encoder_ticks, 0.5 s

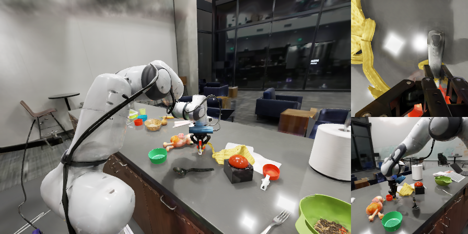R joints 19 31 -8 -100 6 131 -25, 644 141 38, -1 -1 -100, -55 84 0, 17. Camera -14 -341 543, 65 69 -33, 71 -70 -8
2267,2403,1961,905,2113,3537,1769,17

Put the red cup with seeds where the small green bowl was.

2264,2413,1966,907,2124,3554,1769,40
